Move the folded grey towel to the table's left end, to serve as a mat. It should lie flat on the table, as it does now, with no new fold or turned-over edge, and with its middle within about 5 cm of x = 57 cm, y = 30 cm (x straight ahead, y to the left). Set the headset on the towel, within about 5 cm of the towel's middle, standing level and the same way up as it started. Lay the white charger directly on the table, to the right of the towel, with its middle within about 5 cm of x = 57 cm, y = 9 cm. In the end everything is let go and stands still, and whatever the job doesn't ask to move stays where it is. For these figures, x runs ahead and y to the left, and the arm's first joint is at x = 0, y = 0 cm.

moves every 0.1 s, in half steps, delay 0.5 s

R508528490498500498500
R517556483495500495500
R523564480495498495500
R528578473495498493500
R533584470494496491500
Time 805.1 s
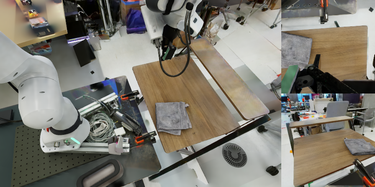C554 R517618385479596519477477595088e425522327

R537588465494496489500
R527566471494496491500
R527566471494498491500
R531570470494498489500
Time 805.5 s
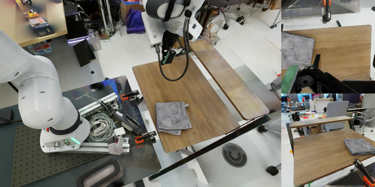C554 R518625384479596517478478595088e427522328

R535580468492496489500
R528564473494496491500
R530568473495496493500
R531572470494496491500
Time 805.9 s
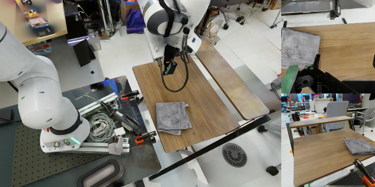C554 R522638380482597514476482595088e432523330

R537582465492496489500
R527566471494496491500
R530568473494496491500
R531572470494496491500
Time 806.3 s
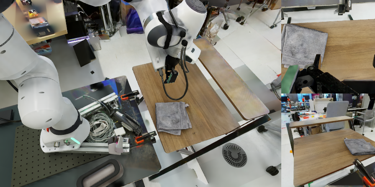C554 R525647377486598512476485596088e437523332

R535580468494496489500
R530564473495496493500
R529568471495496493500
R533572470492496491500
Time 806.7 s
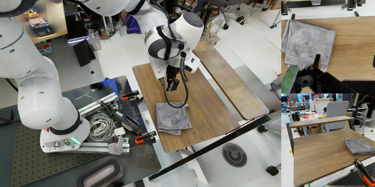C554 R528658373489599509475489596088e443525334

R537576469492496489500
R532566474494496491500
R528560477495498493500
R527550481495498493500
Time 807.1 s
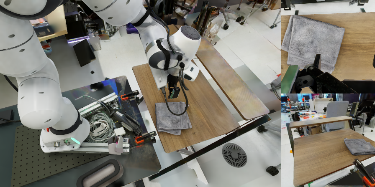C554 R531668370492599506474492596088e450528337

R529542483497496492500
R530536485497498492500
R528530487497498494500
R528526487497498494500
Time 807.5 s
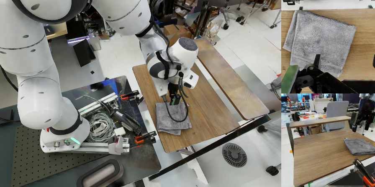C554 R534680366495600503473496596088e458531339

R527522489497498494500
R527520489497498494500
R525518490497498494500
R525518492497498494500
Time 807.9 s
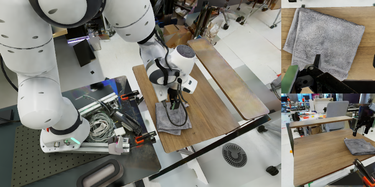C554 R535685364497600502472497596088e462534341

R523514492
R521508494
R520504497
R520502497
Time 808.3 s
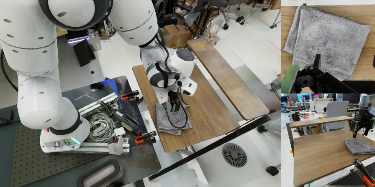C554 R537689363497600501472498596088e465536341

R520500497
R518500497
R514502498
R510502498
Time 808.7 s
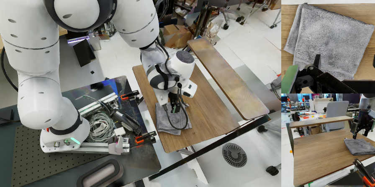C554 R537691362498600500472499596088e467537342

R504502501
hold
hold
hold
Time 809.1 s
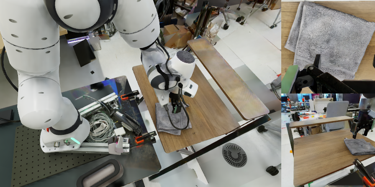C554 R539690362499600500471500596088e467537342

hold
R506528497
R512556490
R516572487
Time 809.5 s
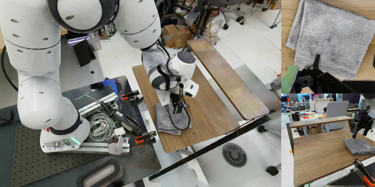C554 R540691362500600500471500596088e468537342

R516590485
R516598487
R514582489
R511568494
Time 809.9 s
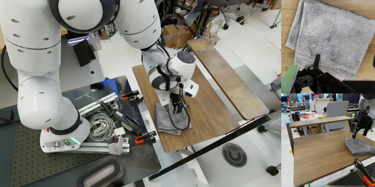C554 R540692362500600500471500596088e469538343

R510554500
R506532513
R504518526504496501500
R499514553504494501500
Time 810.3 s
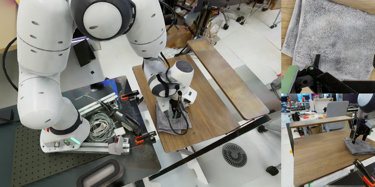C554 R541705360500600498472502596088e477546345

R493514578504492501500
R487514600504490501500
R481514611503490504500
R479514611503492504500
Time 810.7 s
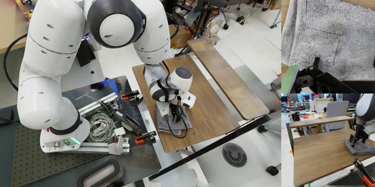C554 R542710360500600498472502596088e481550347

R478514607501492506500
R477514603501492506500
R477512599501492508500
R480512572499496508500
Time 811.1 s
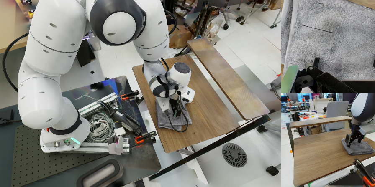C554 R543710369502600499467502595088e480551350

R480512572499496508500
R481512576499494508500
R479512589499494508500
R480512572499494506500
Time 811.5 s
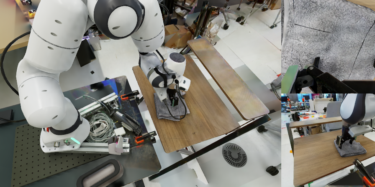C554 R541711385503600500462501593088e479553357

R479512577499494506500
R479512579497494507500
R479512587497494509500
R482512570497494509500
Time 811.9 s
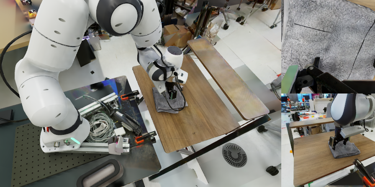C554 R540711396503600500459501591088e477554362

R482512574497494507500
R481512576497494507500
R481512589497492507500
R482512570497494507500
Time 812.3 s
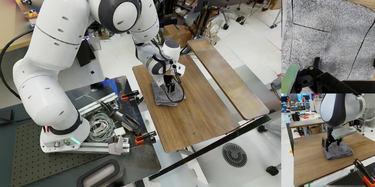C554 R538711410503600501456501590088e476557367

R482512574497494507500
R483512578497494507500
R482512586497494509500
R480512595499492508500
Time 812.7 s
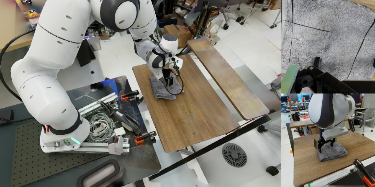C554 R537711419503600501453501588088e474559371

R481512599499492506500
R483512580497494507500
R486512561497496507500
R490492534497498507500
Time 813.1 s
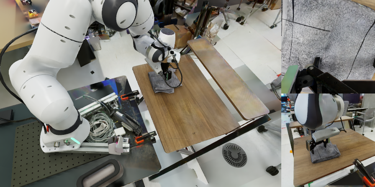C554 R535711431503600500450501586088e473562376

R495472515497500507500
R493436495497500507500
R491402483497500507500
R487368462497500507500
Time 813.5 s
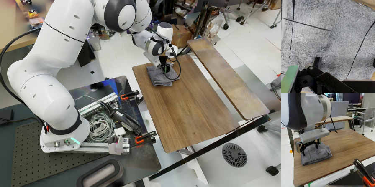C554 R533711444503600501446501584088e471567380

R481344438497500507500
R477378435497500507500
R472420442495498507500
R469462453495498509500
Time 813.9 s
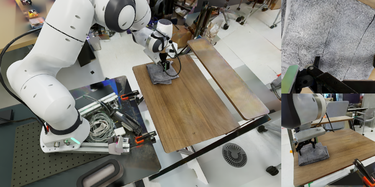C554 R534708448503600501445501584088e470566381

R472486464495496509500
R475496472497496507500
R479492475497496507500
R485488482499498506500
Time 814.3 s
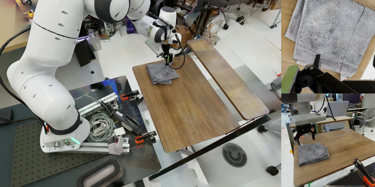C554 R535690446503600501447501585088e467557376

R490484490
R491486497
R492492501
R494500503
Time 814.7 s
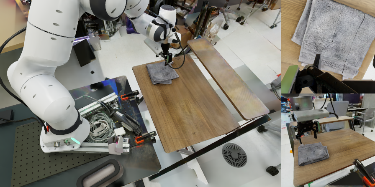C554 R533689442502600500446501584088e466553374

R497504505
R499506504
R501506504
R503504504
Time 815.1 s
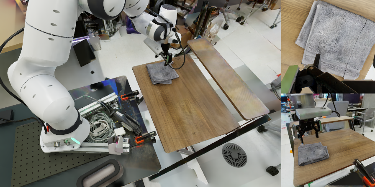C554 R532687440500600499445501584088e466551372

R503504504
R505504503
R505504503
R505504503
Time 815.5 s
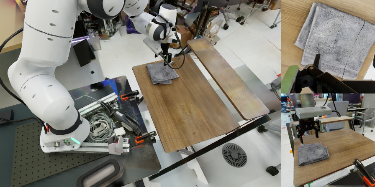C554 R531687440500600499446500584088e465551372

R505504503
R505504503
R505504503
R505502505
R505502505
R505500505
R505500505
R503500504
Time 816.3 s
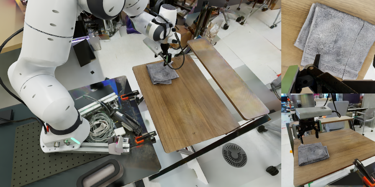C554 R531687440499600500446500584088e465551372

hold
hold
hold
hold
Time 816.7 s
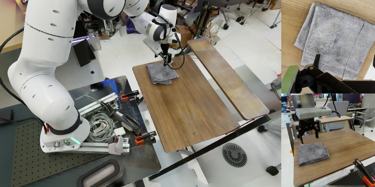C554 R531687440499600500446500584088e466551372

R493490473
R485480446498500502500
R481474434
R473462415497500505500
R465452405497500505500
R458448396497500505500
R459454414
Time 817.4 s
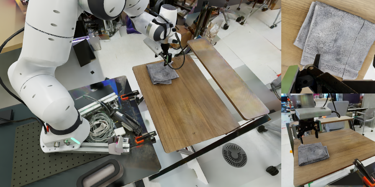C554 R532687440499600500446500584088e466551372

R456454410497500505500
R453454407495500507500
R451452395495500507500
R458460412495502507500
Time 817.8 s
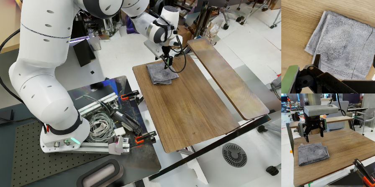C554 R531685431497600499446500584088e465547368

R456456408495502507500
R453454405495500507500
R450452397495500507500
R455458414495500507500
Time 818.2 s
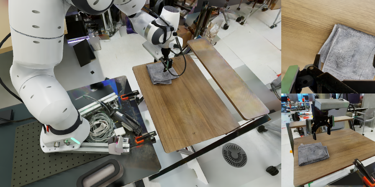C554 R528680420495600497446500584088e461540361

R454456411495500507500
R453456407495500507500
R450454397495502507500
R457460414495502505500
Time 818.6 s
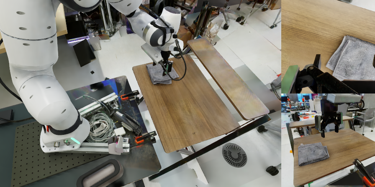C554 R525676410493600496446500584088e458536356

R454458412495500505500
R453456407495500507500
R452454397495500507500
R458462412495500505500
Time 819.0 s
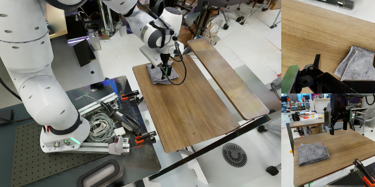C554 R522671398490599494446500584088e453531349

R458460410494498503500
R455460406493498505500
R452458397493498505500
R459464414494498503500
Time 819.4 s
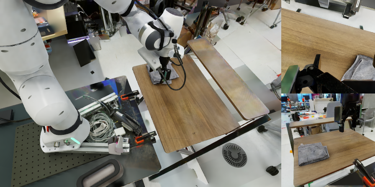C554 R519667389488599494447499585088e448528344

R456464410494498503500
R453464405492498503500
R449462395493498505500
R457468414492498503500
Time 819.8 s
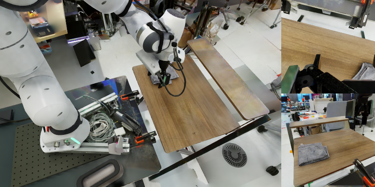C554 R516663379485599493448498585088e443525338

R454468412494498503500
R450470409493498505500
R446470400493500505500
R453476417495500505500
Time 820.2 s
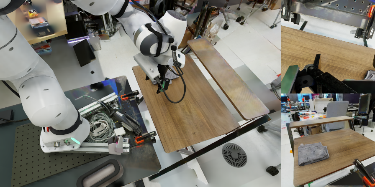C554 R513659368483598491448498585088e437523332

R451476415494500503500
R446476410493498505500
R442476400493498505500
R450480419494498503500
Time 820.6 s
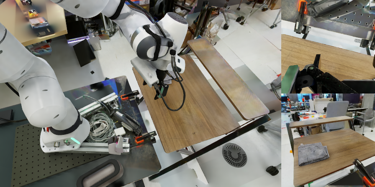C554 R509655357480597489448499585088e431522327

R448482420494498503500
R443484415495498505500
R439484405493498505500
R448488422494500503500
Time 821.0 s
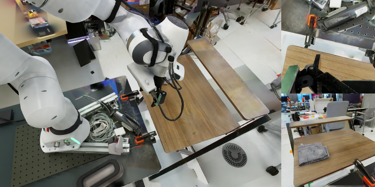C554 R505652346477597488448499586088e425522323

R446490422494500503500
R439490419495498505500
R434492410493498505500
R445494426494498503500
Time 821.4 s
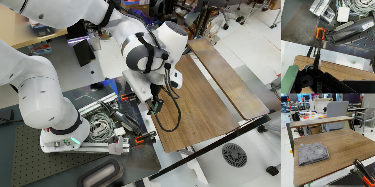C554 R500650334474596486448499586088e418522319

R443496427494500503500
R438498423495500505500
R432500412493500505500
R441500431495498505500
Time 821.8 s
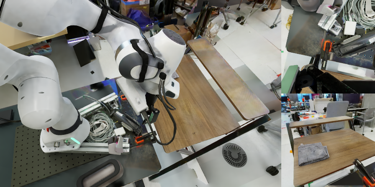C554 R495649325472595485449499586088e413523316

R441500431495498505500
R439500427495498505500
R433502416493498505500
R444502433494500503500
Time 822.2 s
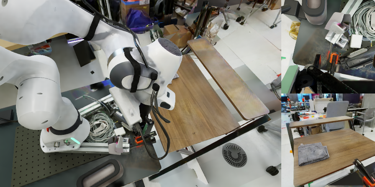C554 R488648313469594483449499586088e407524315

R442510435494500503500
R440518433494498503500
R435524428495498505500
R445522442
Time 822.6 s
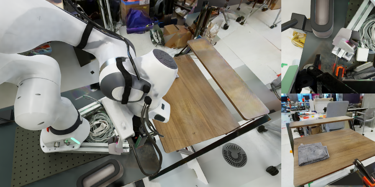C554 R483648304467592482449499586088e403525315

R456530457
R466534467
R471540475e486506488
R476540478e490506488
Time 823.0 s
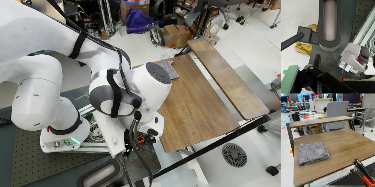C554 R477650294464591480450499586088e399526315

R479536481
R483532487
R486530488
R488528488
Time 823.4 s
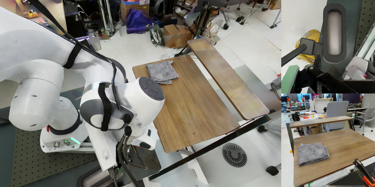C554 R471653286462590480450498587088e397527315

R485528486
R485528486
R488524490
R491520493
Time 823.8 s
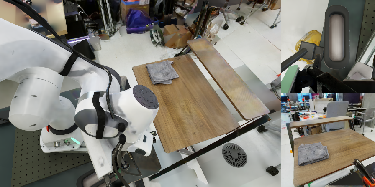C554 R469656284462590480450498587088e397527314

R491516495
R493514497
R493514497
R493514497
